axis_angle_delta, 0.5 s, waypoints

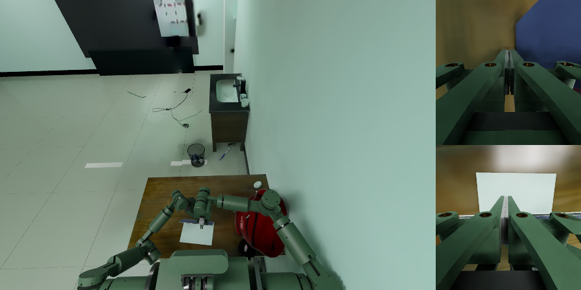R 335 52 145, -13 12 -98, 13 99 10, 0. L 430 38 25, -6 -44 -89, -99 13 0, 0. Camera -53 -62 1267, 69 0 -72, -2 -100 -2

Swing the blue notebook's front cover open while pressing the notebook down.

right rotation: 0.17 0.51 0.84 0.1
left position: -1.2 6.9 8.0; rotation: 0.65 -0.74 0.19 8.2; gripper: 2.6
